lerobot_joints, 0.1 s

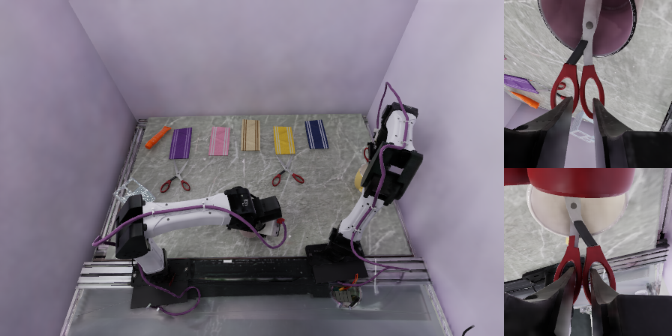R joints -33 106 94 -85 7 -9, 220 -478 145, -16 -4 -99, -38 -92 10, 17. L joints -80 97 82 -72 -21 27, 123 35 147, 37 0 -93, -89 29 -35, 22. Camera -203 -2 923, 55 -4 -84, -11 -99 -2
{"right_j1.pos": -32.8, "right_j2.pos": 105.6, "right_j3.pos": 93.6, "right_j4.pos": -85.2, "right_j5.pos": 7.3, "right_j6.pos": -9.2, "right_grip.pos": 19, "left_j1.pos": -80.2, "left_j2.pos": 97.1, "left_j3.pos": 81.7, "left_j4.pos": -71.8, "left_j5.pos": -21.1, "left_j6.pos": 27.1, "left_grip.pos": 25}

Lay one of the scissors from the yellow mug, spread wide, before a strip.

{"right_j1.pos": -32.8, "right_j2.pos": 105.6, "right_j3.pos": 93.6, "right_j4.pos": -85.2, "right_j5.pos": 7.3, "right_j6.pos": -9.2, "right_grip.pos": 0, "left_j1.pos": -77.8, "left_j2.pos": 95.2, "left_j3.pos": 78.8, "left_j4.pos": -68.5, "left_j5.pos": -19.5, "left_j6.pos": 31.1, "left_grip.pos": 25}
